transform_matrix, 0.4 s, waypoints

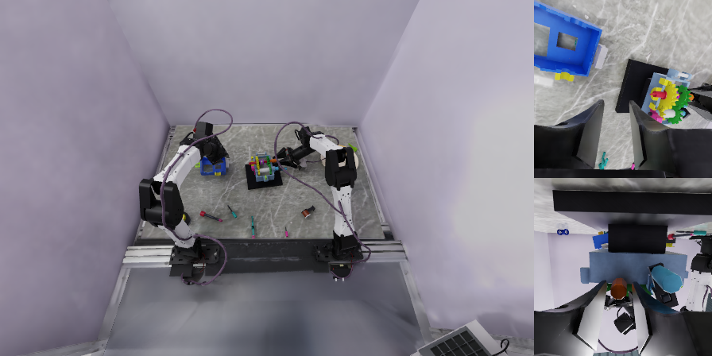R 431 -54 92, -9 78 -62, -99 -13 -2, 34. L 400 196 162, 57 -18 -80, 36 -82 44, 33. Camera -196 22 937, 53 -3 -85, -2 -100 2
right matrix: 0.097 -0.991 -0.087 0.431 -0.613 -0.128 0.780 -0.054 -0.784 -0.022 -0.620 0.092; gripper: 0.034
left matrix: 0.738 0.363 0.569 0.400 0.542 -0.821 -0.179 0.196 0.402 0.441 -0.802 0.162; gripper: 0.033

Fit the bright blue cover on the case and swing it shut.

right matrix: 0.098 -0.991 -0.088 0.431 -0.613 -0.129 0.780 -0.054 -0.784 -0.022 -0.620 0.092
left matrix: 0.449 0.802 0.395 0.433 0.888 -0.449 -0.098 0.260 0.099 0.394 -0.914 0.146; gripper: 0.034
